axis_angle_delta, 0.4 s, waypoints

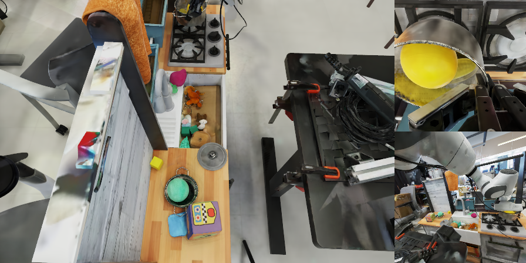R 694 -460 106, 45 2 -89, -5 100 0, 7. Camera 600 366 775, 4 -45 -89, -100 -7 0

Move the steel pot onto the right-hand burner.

position: 0.3 -0.3 -0.8; rotation: -0.88 0.35 -0.33 1.6; gripper: 0.0
